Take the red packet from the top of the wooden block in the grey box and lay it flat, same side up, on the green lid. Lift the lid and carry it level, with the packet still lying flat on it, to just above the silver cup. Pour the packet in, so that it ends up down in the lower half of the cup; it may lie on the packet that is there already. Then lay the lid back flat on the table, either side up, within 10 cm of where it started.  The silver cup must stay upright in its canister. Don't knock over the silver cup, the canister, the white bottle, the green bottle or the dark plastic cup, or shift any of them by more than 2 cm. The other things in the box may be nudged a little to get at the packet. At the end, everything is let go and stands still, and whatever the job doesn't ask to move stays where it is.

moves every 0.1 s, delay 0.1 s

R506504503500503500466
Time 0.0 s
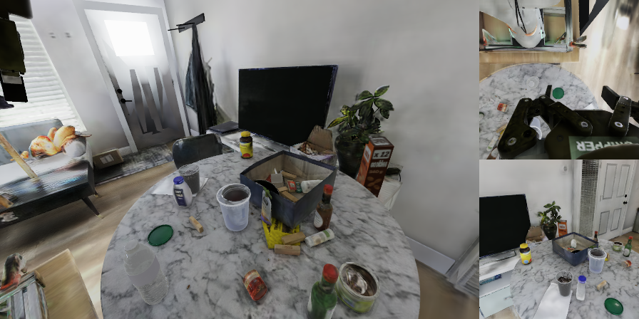C528 R408506325470595491426484566088e372451228

R511508507499506500466
R526517516498514500469
R539526523497520501479
R553537531496527502488
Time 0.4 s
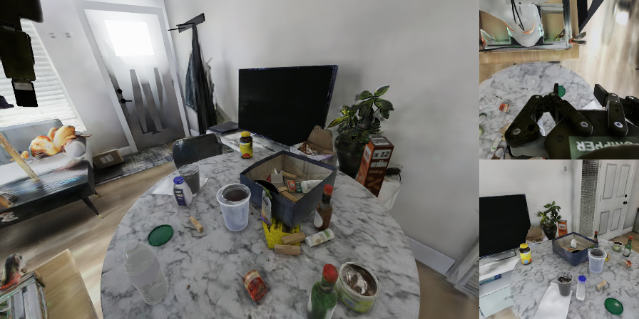C528 R412508327470595492431484571061e373450231

R562544536496532502500
R567548539495535503500
R567548541496536504500
R566547543496537505500
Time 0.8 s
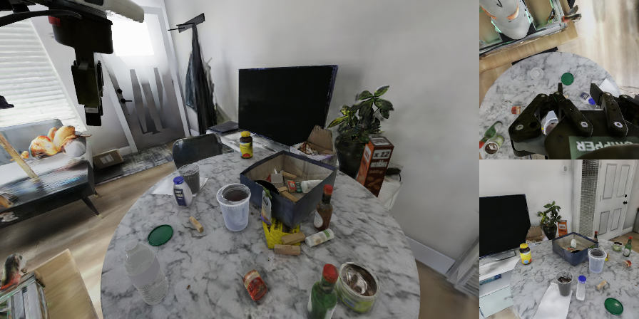C528 R430521337469595498456487589053e379444244

R566544545497537506500
R567542547497537506500
R568542548497537506500
R569542548497537506500
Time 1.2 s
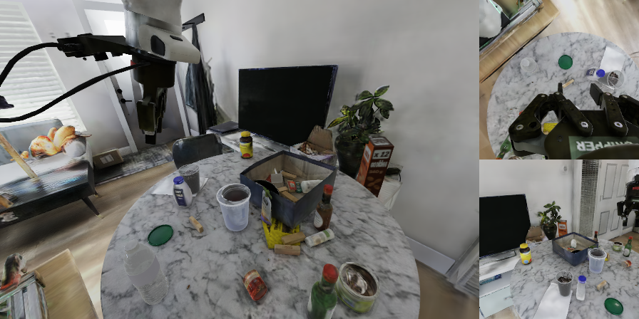C528 R450536349467594508491489599053e392441260

R570543548498538507500
R570543548498538507500
R571543548499537507500
R571544548499537507500
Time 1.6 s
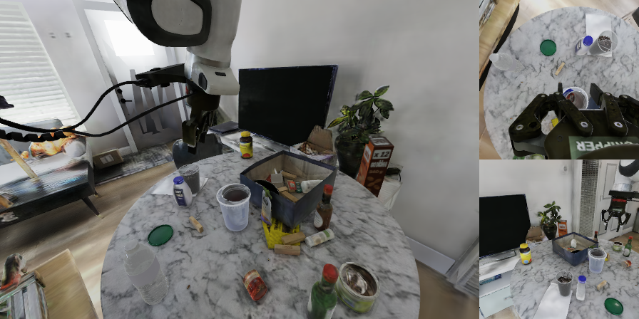C528 R470549362468593518529491595053e409443274

R571545548500537507500
R570548547500536507500
R570550547501536506500
R569553546501535506500
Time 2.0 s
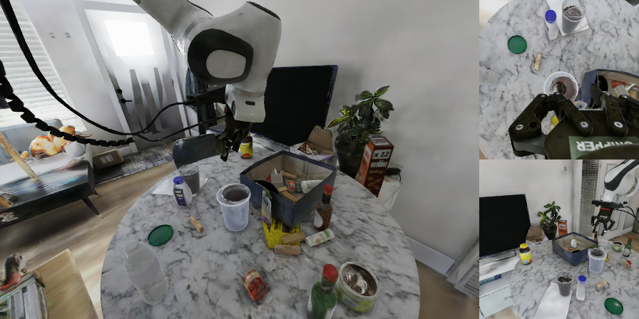C528 R490564374472592529562494578053e425450286

R568554545501535506500
R568555545502535506500
R568556545502534506500
R569556546503534505500
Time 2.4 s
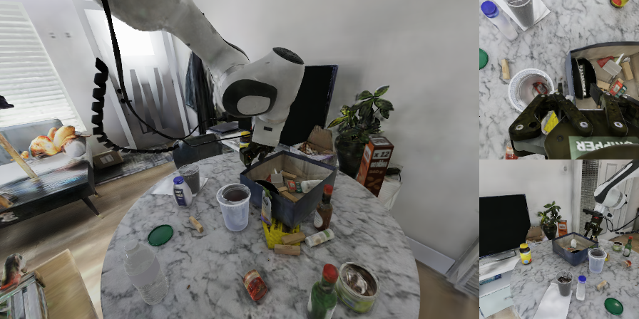C528 R509580386480590538585497552053e439463297

R569557546503534505500
R569557547504534504500
R569558548504534504500
R564553545504532503500
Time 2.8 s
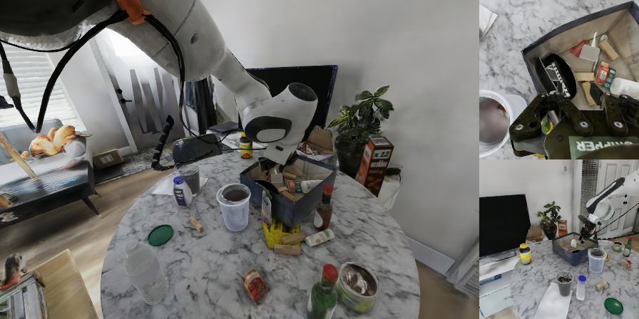C528 R528596396491589545598500520053e449481307

R559549543504529502500
R547537536503523501500
R537527529503517501500
R525514521503511500500
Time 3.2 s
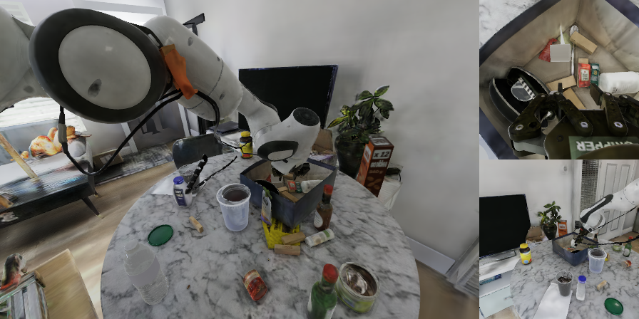C528 R543611405502588548600502493053e455501314

R516505515502506500500
R510500509502504500500
R506498506
R503499504
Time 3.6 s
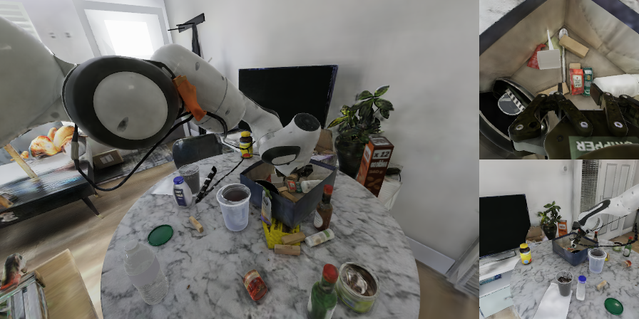C528 R547613409505587549599502488053e456509315

R502500503
R500501502
hold
hold
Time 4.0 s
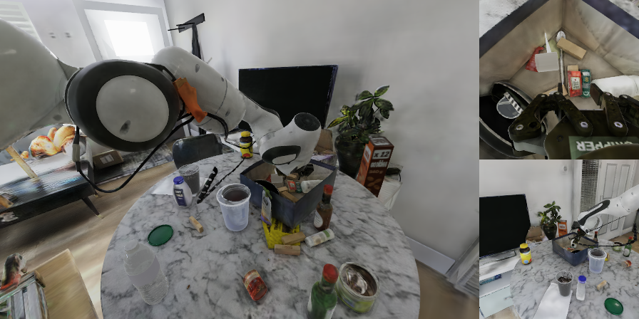C528 R548613410506587550599502486053e456510316

hold
hold
hold
R502504501500500500489
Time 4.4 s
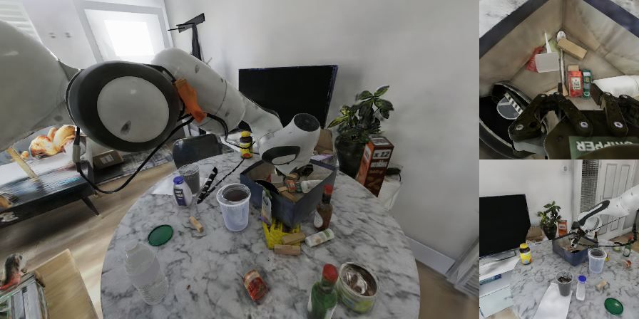C528 R548613410506587550599502486053e455511316

R504508503500500500489
R508518505500500500492
R511527507
R511531507
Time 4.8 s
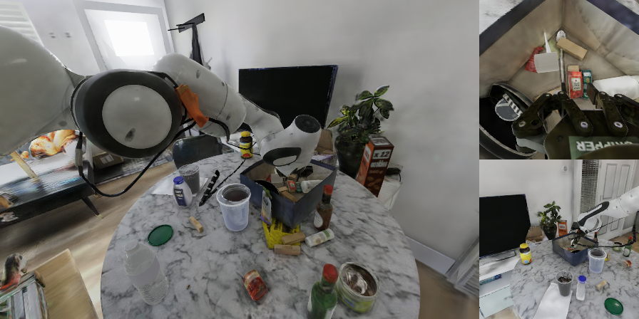C528 R548616411505587550599503486042e456514316

R510531506
R509525504
R508518502
R508511501
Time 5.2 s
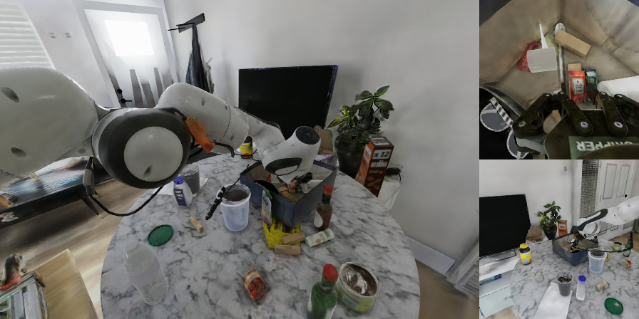C528 R549624413504586550599503485042e456525316

R507506499
R506505497
R505505495
R504505494
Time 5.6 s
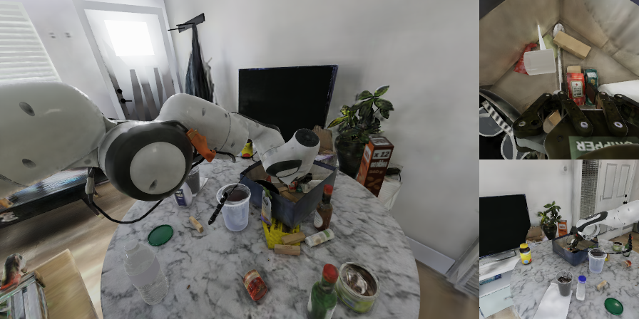C528 R550625414505586551599503486042e456530316

R504505493
R504505493
R503505494
R502504495
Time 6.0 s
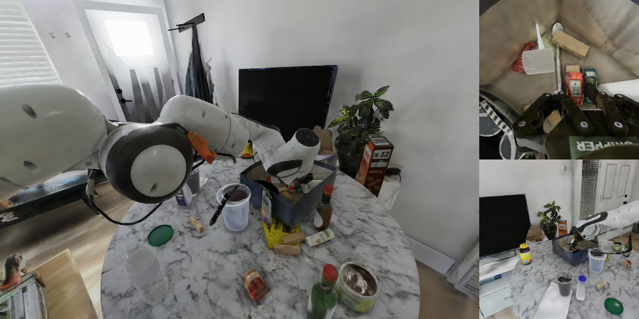C528 R551626414505586550599502485042e456530316

R501504496
R500504497
R499504498
R499504498
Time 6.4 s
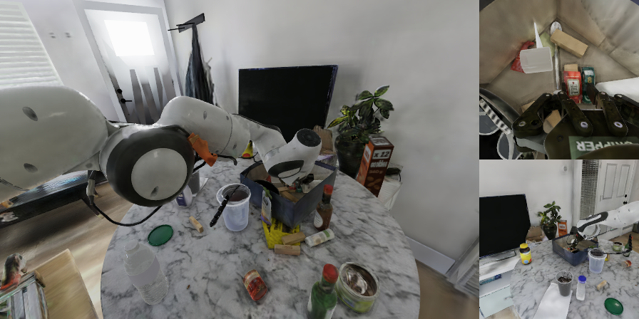C528 R551626413505586550599502485042e457531315

R499504498
R499504498
R499504498
R499504498
R499504498
R499504498
R499504498
R499504498499499500489
R499504498499499500489
R499504498499500500492
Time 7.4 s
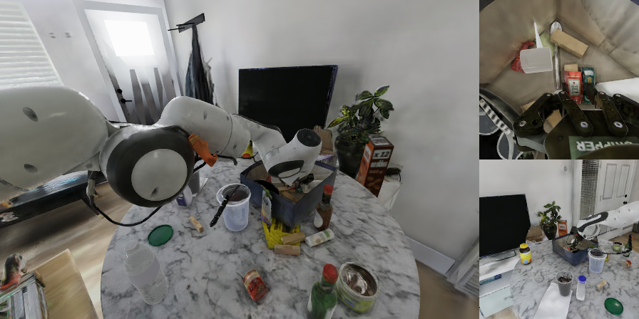C528 R551626413505586550599502486036e457531315

R499504498
R499504498
R499504498
R499504499
R499503499
R498503499
R498503499
R498503499
R498504499
R498504499
R498504499
R498503499
R498503499
R498497498
R498491498
R496476496
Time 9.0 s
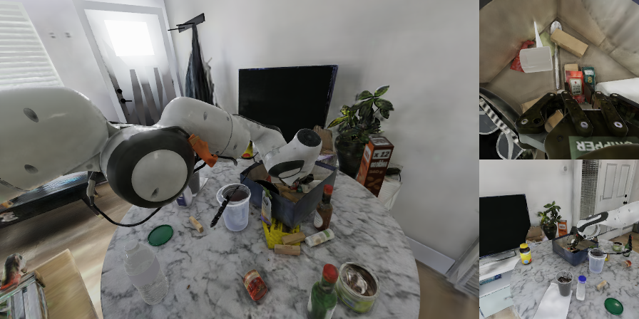C528 R551626413505586550599502486032e457531315

R494461494
R492445493
R489430493
R488433495
